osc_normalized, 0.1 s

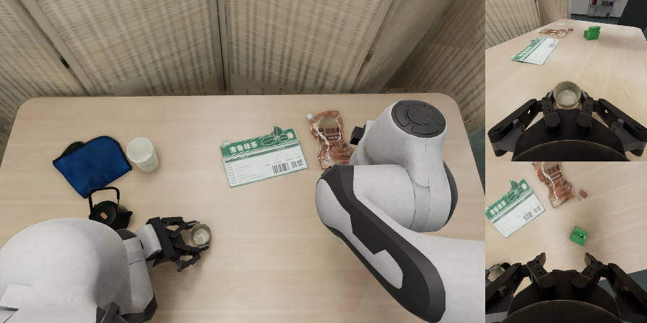R 434 -262 191, 0 0 -100, -35 -93 0, 85. L 403 91 29, 32 -72 -61, -91 -41 0, 53. Camera 213 -20 903, 41 -2 -91, -6 -100 -1

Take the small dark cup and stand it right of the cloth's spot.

[-0.003, 0.083, 0.002, -0.001, 0.000, 0.076, -0.06, 0.001, -0.001, 0.051, 0.000, 0.000, 0.000, 0.68]
